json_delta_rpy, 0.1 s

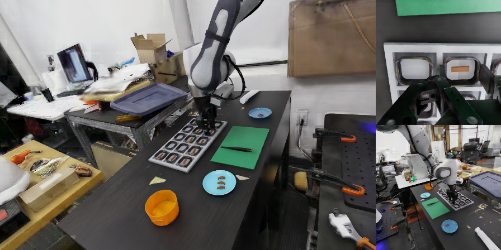R 590 -90 22, -1 -1 -100, 3 100 -1, 48. Camera 225 530 450, 54 -70 -47, -84 -50 -22

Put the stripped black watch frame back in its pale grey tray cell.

{"arm": {"position": {"x": 0.3, "y": 0.1, "z": 0.1}, "grip": 0.09}}
